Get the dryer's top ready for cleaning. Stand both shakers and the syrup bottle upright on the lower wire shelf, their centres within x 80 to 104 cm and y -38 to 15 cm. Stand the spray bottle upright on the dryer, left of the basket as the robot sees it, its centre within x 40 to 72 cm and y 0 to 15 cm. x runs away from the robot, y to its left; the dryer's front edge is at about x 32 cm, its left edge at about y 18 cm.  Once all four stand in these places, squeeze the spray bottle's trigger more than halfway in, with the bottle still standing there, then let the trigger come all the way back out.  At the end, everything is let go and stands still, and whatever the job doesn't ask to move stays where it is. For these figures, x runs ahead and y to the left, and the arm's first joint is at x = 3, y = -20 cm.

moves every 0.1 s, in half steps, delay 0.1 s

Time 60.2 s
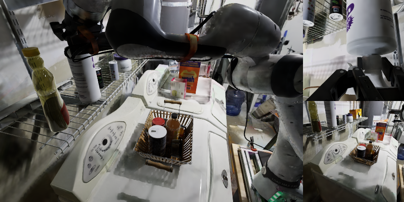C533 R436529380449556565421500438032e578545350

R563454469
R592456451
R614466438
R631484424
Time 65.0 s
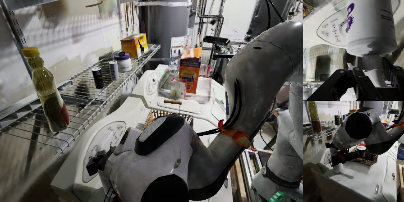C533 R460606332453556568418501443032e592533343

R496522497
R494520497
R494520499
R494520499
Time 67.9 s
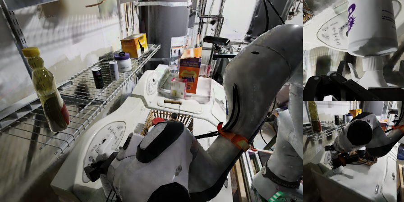C533 R461609332452555569418500443083e592534343

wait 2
R498496498500492500500
R498496498500484502500
R506494499502474502500
R519492507506466503500
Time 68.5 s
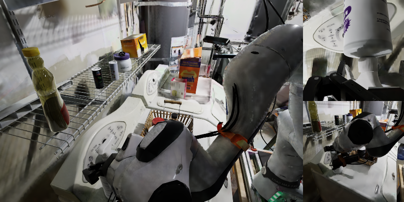C533 R460610330450556565421499439083e593533343

R530488515509460505500
R539486520511458508500
R543486525511458508500
R543490527511458508500
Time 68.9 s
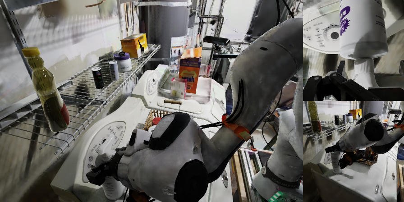C533 R460610329435556552436498423083e600529345

R536492528511458506500
R531496525509458505500
R525500522509458505500
R522504517507458505500
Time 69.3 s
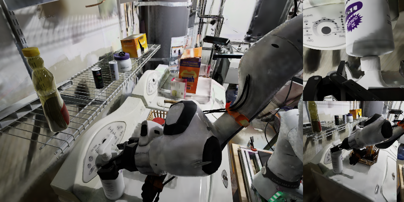C533 R461609331425553540452498412083e607526346

R520506515505466505500
R521506511503474505500
R519504507503484505500
R520500503502492502500
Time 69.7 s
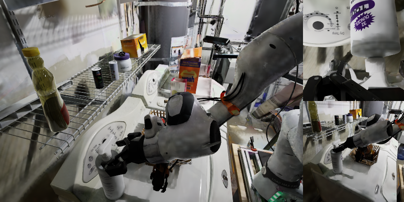C533 R462610332418551526469500405083e609525347

R520500503
R518498503
R518498505
R517500507
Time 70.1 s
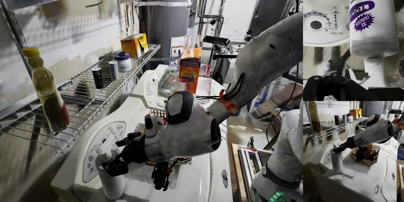C533 R462610332418551525471500404083e610525347

R517500507
R513498506
R508498503
hold
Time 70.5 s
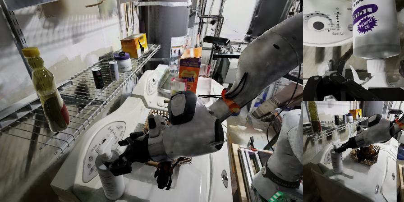C533 R464610333418551525471500404083e611524347

hold
R496502497
R496502497
R496502499
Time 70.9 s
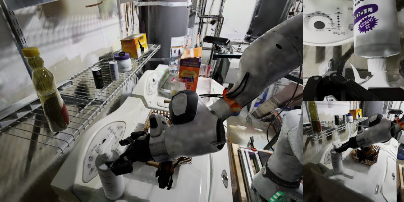C533 R465609333417550525471500404083e612524346

R496502499
R496502499
R496502499
R496502499
R496502499
R496502499
R496502499
R496502499
R496502499
R496500499
R496500499
R496498499
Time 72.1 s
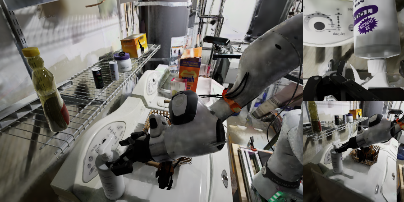C533 R464610333418551525471500404083e612524347

R496498499
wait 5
R493500503
R487500506
R478500511
R471500516
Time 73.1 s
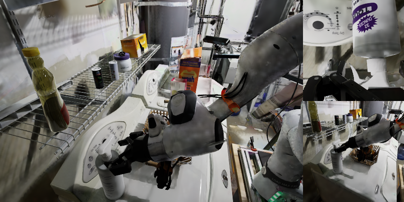C533 R463609333417550525471499404083e610525347

R469502516
R472502514
R480502509
R489502506
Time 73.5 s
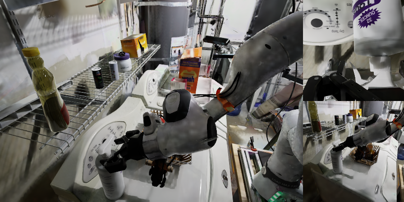C533 R460609334417550525470498404083e608525348

R495502503504498501490
R499500504504498501490
R502500502502500500485
R504500501502500500493
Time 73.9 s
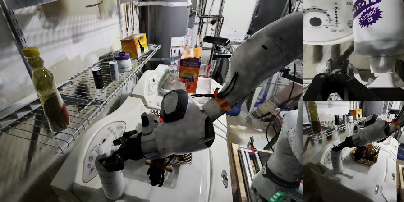C533 R459610335417550524471499404072e607526349

R505500497500500500489
R505500493500500500494
R505500491500500500489
R506500489500502500494
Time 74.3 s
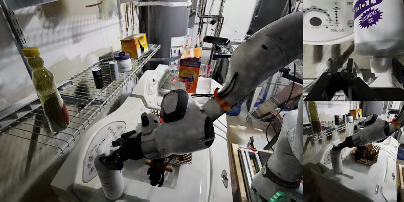C533 R459610335417550524472499404059e607526349

R506500489500502500490
R505500491500502500494
R507500493500502500460
R507502493500502498460
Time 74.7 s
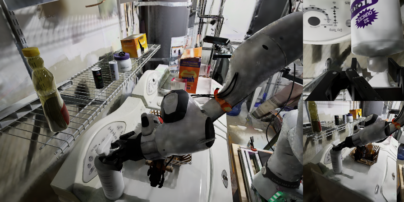C533 R458609334417550524472499404048e607526349

R507502495500502498460
R507502497500502498460
R507502497500502498460
R506502499500502498460
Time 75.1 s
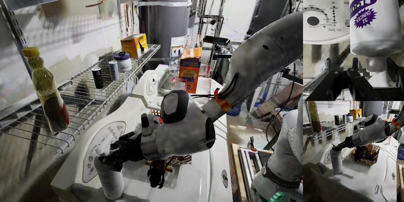C533 R458609333417550524472499404045e607526349

R506502499
R506502501
R506502501
R506502501
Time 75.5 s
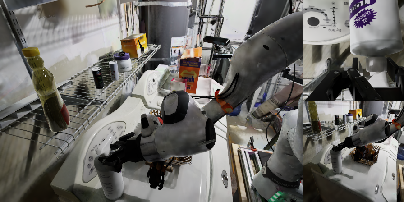C533 R459609333417550525471499404045e607526349

R506502501
R506502501
R506502501
R504502503
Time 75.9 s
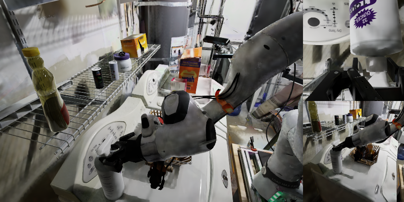C533 R459609333417550525471500404045e607526348

hold
hold
hold
R501502504500500500514
R501502508500500500506
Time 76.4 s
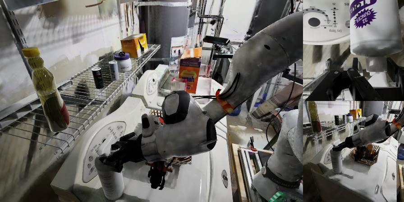C533 R459609333417550525471500404045e607526348

R501502510500500500514
R499500510500500500507
R499500506500498500515
R499498504500498502509
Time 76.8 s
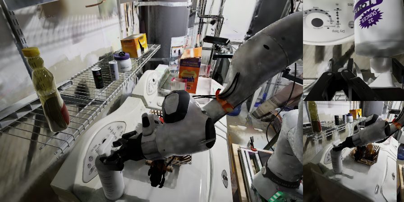C533 R459610335418551526470500405059e607526348

R500498502500498502524
R498498500500498502519
R496492497500498502512
R492488497
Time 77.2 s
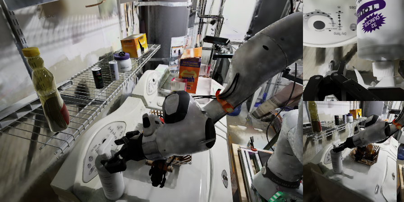C533 R460611335418552526470500405083e608526348

R492486497
R492486497
R492488497
R492490499
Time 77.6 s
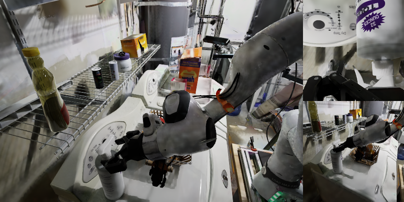C533 R460610335418551526470500405083e608526348

R492494499
R494498499
R496502499
R505500497
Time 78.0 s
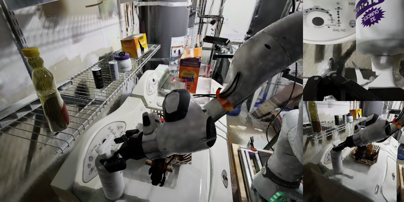C533 R460609335417550525471501404083e608525348

R515498494
R539488486
R563478481
R586462480
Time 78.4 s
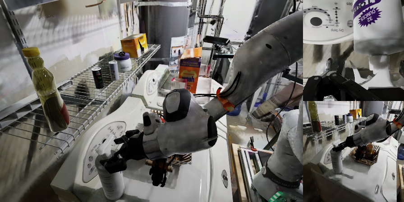C533 R461608333417550523473500404083e611525347

R600450483
R597444488
R588446493504504499500
R569460500504504499500
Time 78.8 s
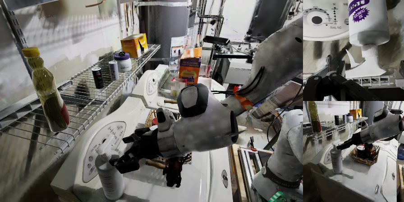C533 R470601329416550523473498404083e620522343

R552476504505504497500
R538492506503504496500
R525502506503504496500
R517506507
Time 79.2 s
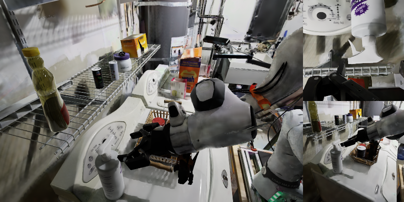C533 R476596329416549524472499404083e629521339

R513508506
R513506506
R512506504
R512504504
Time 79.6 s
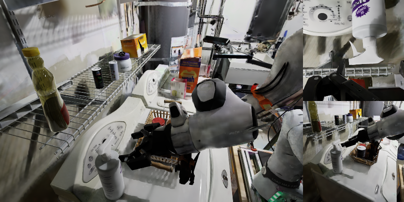C533 R477597329416549524472499404083e630521339

R510502503
R505500505
R501498504
hold
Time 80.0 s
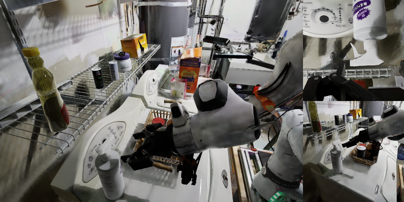C533 R478597329417550525471500404083e631521338

hold
hold
hold
hold
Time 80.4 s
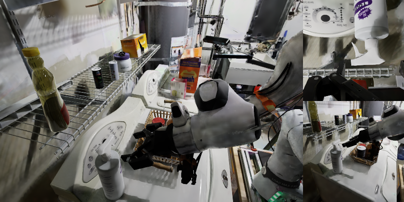C533 R478597329417550525471500404083e631521338

hold
hold
hold
hold
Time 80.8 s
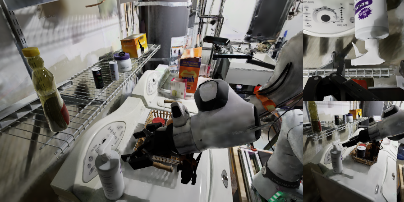C533 R478597329417550525471500404083e631521338

hold
hold
hold
hold
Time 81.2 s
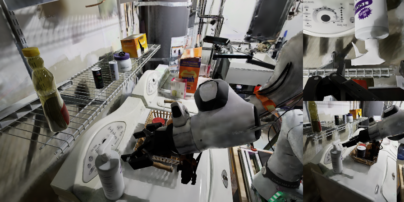C533 R478597329417550525471500404083e631521338

hold
hold
hold
hold
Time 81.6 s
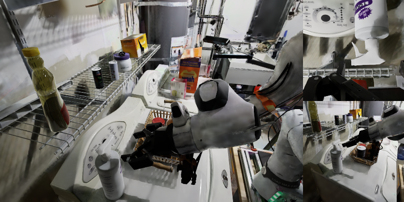C533 R478597329417550525471500404083e631521338

done
